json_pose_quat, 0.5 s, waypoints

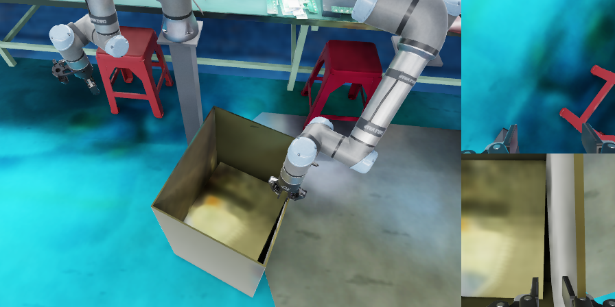R -582 5 547, 1 2 -100, -34 -94 -3, 27. L -196 834 629, 22 8 -97, 77 59 22, 67. Camera -1091 153 1555, 56 5 -83, 11 -99 1
{"right": {"position": [-0.582, 0.005, 0.547], "rotation": [0.012, -0.985, 0.172, -0.001], "gripper": 0.027}, "left": {"position": [-0.196, 0.834, 0.629], "rotation": [0.081, 0.443, 0.889, 0.084], "gripper": 0.067}}

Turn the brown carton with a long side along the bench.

{"right": {"position": [-0.603, 0.008, 0.567], "rotation": [0.015, -0.980, 0.197, -0.003], "gripper": 0.000}}
